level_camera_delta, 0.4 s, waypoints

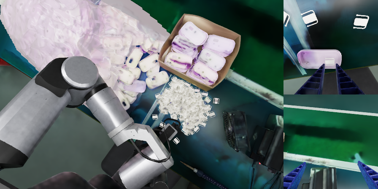R 371 510 -115, 30 57 76, 94 -2 -35, 103. L -104 732 -189, -6 100 -7, 73 0 -68, 24. Camera 754, -19 98 1, 98 19 0

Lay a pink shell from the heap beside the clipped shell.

L508469558510514502535
